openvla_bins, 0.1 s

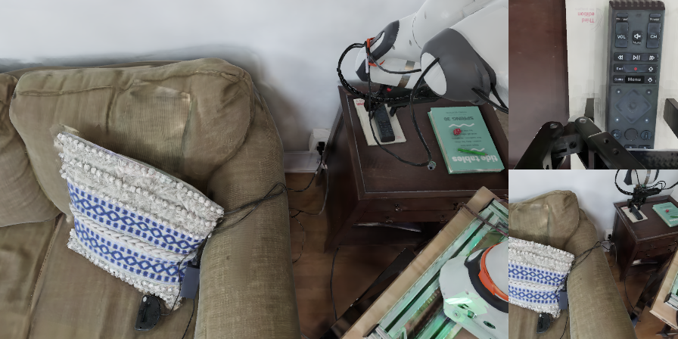R 417 -179 1162, 1 54 84, -99 13 -7, 68. Camera 965, 0 -47 -88

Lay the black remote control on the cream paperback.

128 123 116 129 135 124 198
